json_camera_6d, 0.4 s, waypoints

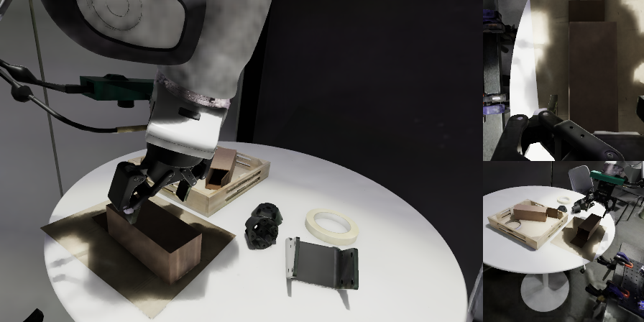R -132 73 380, -39 76 52, 60 -22 77, 84. Camera 313, 12 -93 -36
{"arm": {"position": [-0.132, 0.073, 0.380], "rotation": [-0.699, -0.615, 0.365, 0.598, -0.223, 0.770], "gripper": 0.084}}

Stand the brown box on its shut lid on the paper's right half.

{"arm": {"position": [-0.157, 0.108, 0.412], "rotation": [-0.702, -0.630, 0.332, 0.578, -0.232, 0.782], "gripper": 0.084}}
